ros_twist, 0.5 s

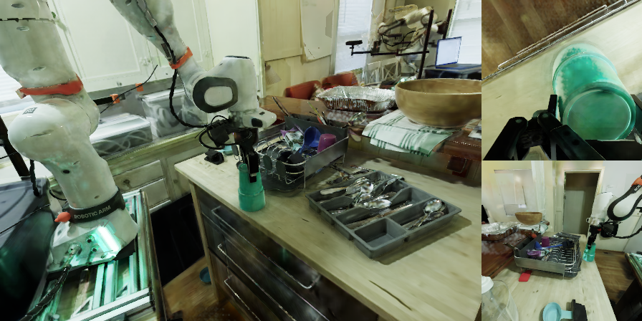R 427 -20 112, 0 1 -100, 18 98 1, 68. Camera 172 -641 486, 31 85 -43, 92 -39 -10

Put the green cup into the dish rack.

twist: {linear: {x: -0.012, y: -0.002, z: 0.114}, angular: {x: 0.00, y: 0.00, z: 0.00}}
gripper: {position: 0.029}
